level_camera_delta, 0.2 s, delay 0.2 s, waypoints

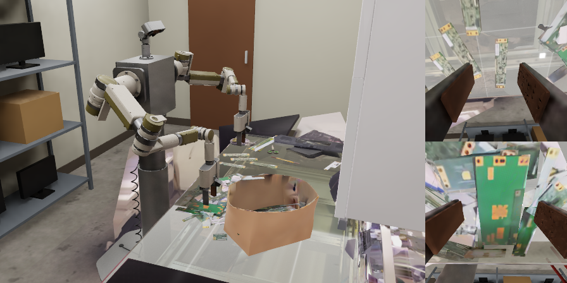R -13 847 1584, 1 100 0, -37 0 -93, 83. L 159 761 2080, -2 100 1, -42 0 -91, 50. Camera 906, 0 34 94, 100 0 0

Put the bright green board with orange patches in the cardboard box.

R506511495500500501501 L501500500500500500501
